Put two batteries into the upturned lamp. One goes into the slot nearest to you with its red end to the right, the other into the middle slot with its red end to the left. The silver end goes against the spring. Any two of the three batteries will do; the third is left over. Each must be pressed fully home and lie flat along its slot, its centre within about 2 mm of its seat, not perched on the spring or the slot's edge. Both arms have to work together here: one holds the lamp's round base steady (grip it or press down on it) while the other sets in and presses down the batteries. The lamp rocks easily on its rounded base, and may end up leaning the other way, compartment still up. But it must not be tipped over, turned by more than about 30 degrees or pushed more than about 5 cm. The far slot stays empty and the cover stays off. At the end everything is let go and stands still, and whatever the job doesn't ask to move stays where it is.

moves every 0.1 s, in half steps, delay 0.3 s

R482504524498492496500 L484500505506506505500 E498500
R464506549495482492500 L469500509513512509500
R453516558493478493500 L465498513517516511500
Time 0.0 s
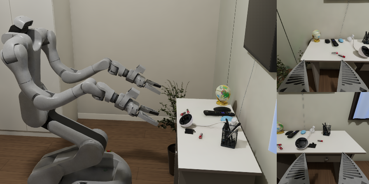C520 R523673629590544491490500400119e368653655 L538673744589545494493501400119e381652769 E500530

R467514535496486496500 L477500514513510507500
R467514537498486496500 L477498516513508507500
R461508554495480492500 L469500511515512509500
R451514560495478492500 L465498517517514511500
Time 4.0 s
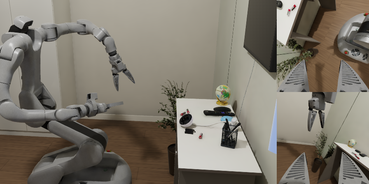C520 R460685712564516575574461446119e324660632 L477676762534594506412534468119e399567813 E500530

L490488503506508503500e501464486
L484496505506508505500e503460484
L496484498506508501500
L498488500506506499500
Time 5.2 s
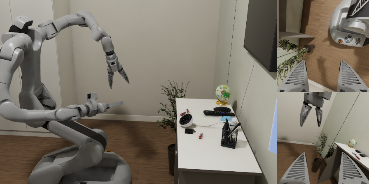C520 R460685712563516576574460446119e324660632 L467676765526595516405528488119e402552805 E500530

hold
B504498501
B509495501
B513493500
B516491500
B518490500
B519489500
B519489500
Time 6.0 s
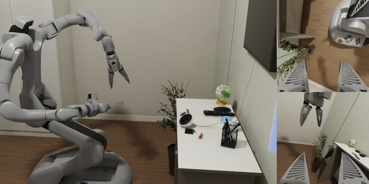C520 R461685711563516576574460446119e326660631 L468675764526595516405528488119e403551805 E500530

B519488500
B519488500
B519488500
B519489500
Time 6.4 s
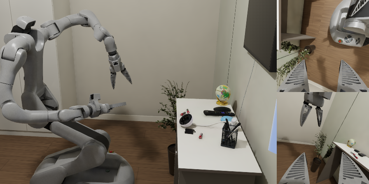C520 R465685709563516576574460446119e329660629 L472675762526595516405528488119e407551802 E500530

B519489500
B519489500
B519489500
B519489500
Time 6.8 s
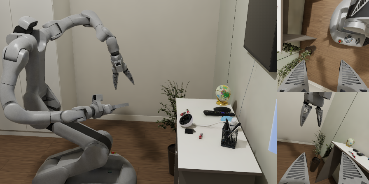C520 R469685706563516576574460446119e333660626 L476675759526595516405528488119e411551799 E500530

B519489500
B519489500
B519489500
B519488500
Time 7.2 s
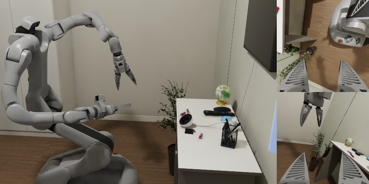C520 R473685703563516576574460446119e337660623 L480675756526595516405528488119e415551796 E500530

B519488500
B519488500
B520489500
B520489500
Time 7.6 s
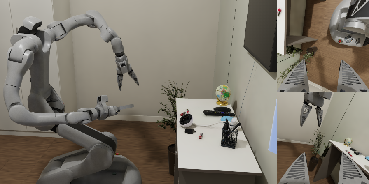C520 R477685701563516576574460446119e341660620 L484675753526595516405528488119e419551794 E500530

B519489500
B519489500
B519489500
B519489500
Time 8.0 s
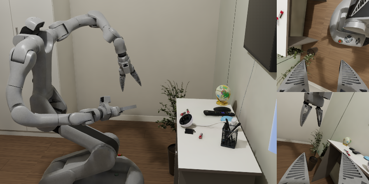C520 R481685698563516576574460446119e345660618 L488675751526595516405528488119e422551791 E500530

B519489500
B519488500
B519488500
B519488500
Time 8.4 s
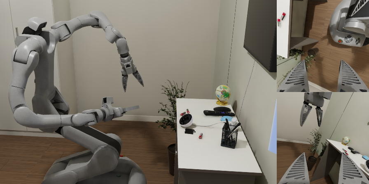C520 R486685695563516576574460446119e350660615 L492675748526595516405528488119e427551788 E500530

B519489500
B519489500
B519489500
B519489500
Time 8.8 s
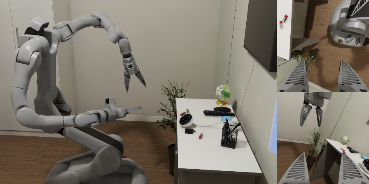C520 R490685692563516576574460446119e354660612 L496675745526595516405528488119e431551785 E500530

B519489500
B519489500
B519488500
B519488500
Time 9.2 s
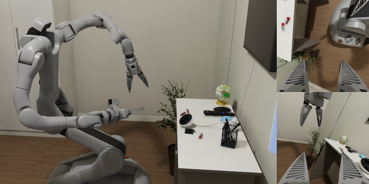C520 R493685690563516576574460446119e357660609 L500675742526595516405528488119e434551783 E500530

B520488500
B520489500
B520489500
B519489500
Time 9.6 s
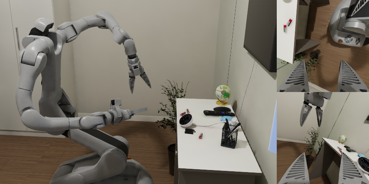C520 R497685687563516576574460446119e361660607 L504675740526595516405528488119e438551780 E500530

B519489500
B519489500
B519489500
B519488500
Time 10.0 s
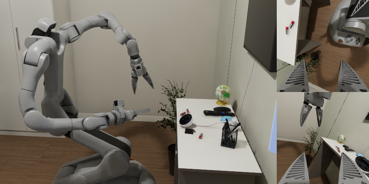C520 R502685684563516576574460446119e366660603 L509675736526595516405528488119e443551777 E500530

B519488500
B519488500
B519489500
B519489500
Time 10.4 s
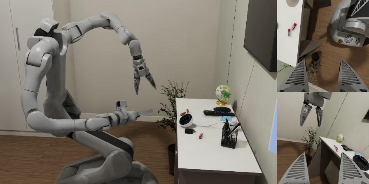C520 R506685681563516576574460446119e370660601 L513675734526595516405528488119e447551774 E500530

B519489500
B519489500
B519489500
B519489500
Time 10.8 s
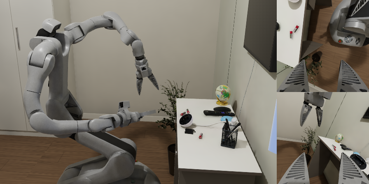C520 R510685678563516576574460446119e374660598 L517675731526595516405528488119e451551771 E500530

B519489500
B519488500
B519488500
B519488500
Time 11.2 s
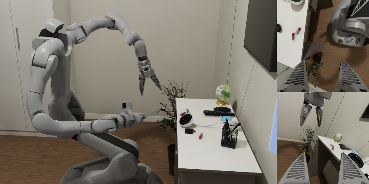C520 R514685676563516576574460446119e378660595 L520675729526595516405528488119e455551769 E500530

B519489500
B519489500
B519489500
B519489500
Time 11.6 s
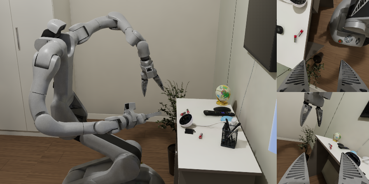C520 R518685673563516576574460446119e382660592 L525675725526595516405528488119e459551766 E500530

B520489500
B520489500
B520488500
B519488500
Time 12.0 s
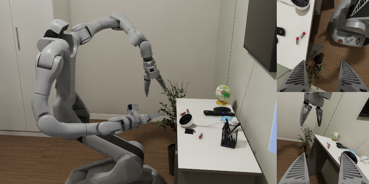C520 R522685670563516576574460446119e386660590 L528675723526595516405528488119e463551763 E500530

B519488500
B519489500
B519489500
B519489500
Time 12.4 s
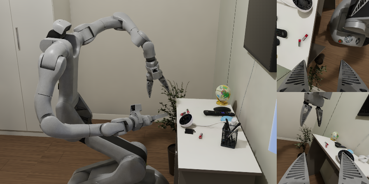C520 R526685667563516576574460446119e390660587 L533675720526595516405528488119e468551760 E500530

B519489500
B519489500
B519489500
B519488500
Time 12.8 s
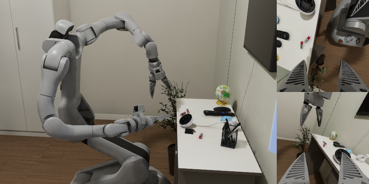C520 R530685664563516576574460446119e394660584 L537675717526595516405528488119e472551757 E500530

B519488500
B519488500
B519489500
B519489500
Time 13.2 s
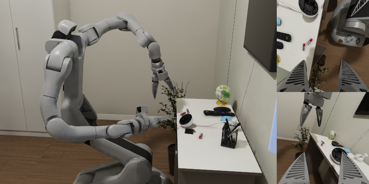C520 R534685662563516576574460446119e398660582 L541675715526595516405528488119e475551755 E500530

B519489500
B519489500
B519489500
B515491500
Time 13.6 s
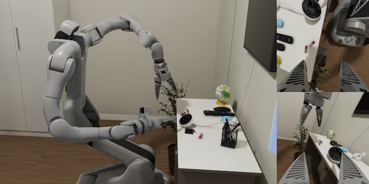C520 R538685659563516576574460446119e402660578 L545675711526595516405528488119e480551752 E500530

B511493500
B507495500
hold
hold
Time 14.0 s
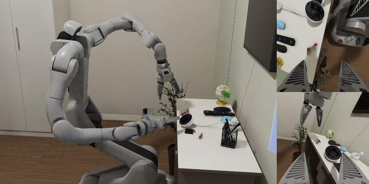C520 R542685656563516576574460446119e406660576 L549675709526595516405528488119e483551749 E500530

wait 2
R528506500 L516508495505514506492
R558512501 L531518487507528509492
R547502504 L529506485504520504484
R549498506504500498500 L529504485505522506484
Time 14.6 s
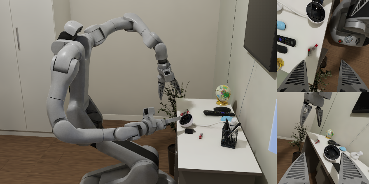C520 R544686655563517576575460446119e408660575 L550676708525596516404527490116e485551748 E500530

R559508507 L535514487507530509484
R547500504 L529508489503520506484
R539496515 L527510488503522506484
R540504527 L535516489505530510484
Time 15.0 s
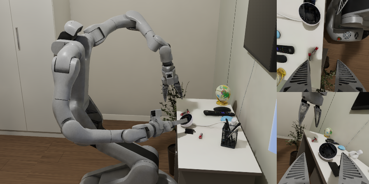C520 R554689655563517576574460446119e418661578 L555679706522596516403521509092e489548741 E500530

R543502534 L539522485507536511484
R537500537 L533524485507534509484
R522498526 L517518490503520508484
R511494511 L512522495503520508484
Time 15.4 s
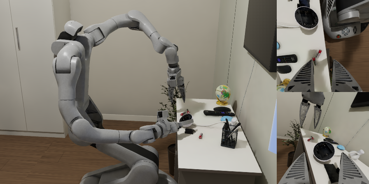C520 R563691658563516576575461446119e427661581 L562682703520597514405515528064e492548735 E500530

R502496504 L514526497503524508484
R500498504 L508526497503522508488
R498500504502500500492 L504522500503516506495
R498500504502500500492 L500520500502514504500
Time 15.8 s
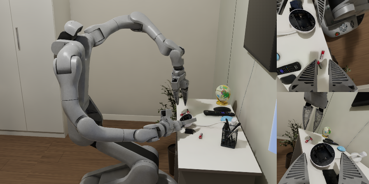C520 R567691662563516576574461446119e432660585 L566686701517598514411509545037e496550730 E500530

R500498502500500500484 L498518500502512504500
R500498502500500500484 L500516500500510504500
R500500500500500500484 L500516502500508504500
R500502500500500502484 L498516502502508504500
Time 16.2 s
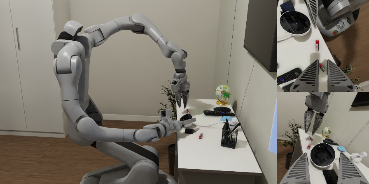C520 R567691662563515576574461446107e432660585 L567689701515598513417505556029e498553727 E500530

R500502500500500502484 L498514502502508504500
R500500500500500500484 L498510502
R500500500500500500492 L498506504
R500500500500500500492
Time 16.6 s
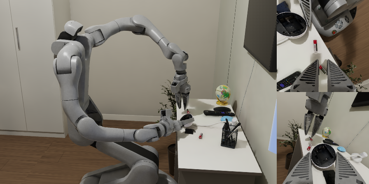C520 R567691662563515576574461446087e432660585 L567692700514598513421503561029e499555726 E500530

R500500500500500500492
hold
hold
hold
